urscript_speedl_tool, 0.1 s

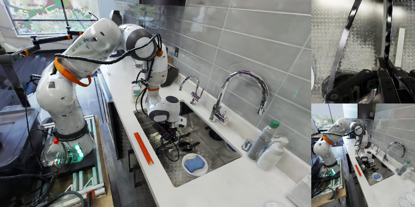R 136 774 687, 8 100 4, -55 1 83, 7. Camera 811, 3 57 82, 100 -5 0

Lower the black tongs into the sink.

speedl(in_tool([0.000, -0.002, 0.003, 0.00, 0.00, 0.00]), a=5)
rq_move(255)
